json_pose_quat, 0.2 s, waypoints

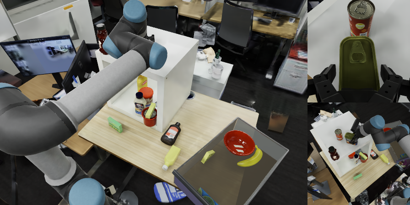R 593 113 477, 51 29 -81, 51 -86 2, 76. Camera -135 -339 975, 62 32 -71, 46 -89 0
{"arm": {"position": [0.593, 0.113, 0.477], "rotation": [0.073, -0.916, -0.254, -0.301], "gripper": 0.076}}

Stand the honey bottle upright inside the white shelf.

{"arm": {"position": [0.568, 0.099, 0.502], "rotation": [0.075, -0.915, -0.254, -0.303]}}
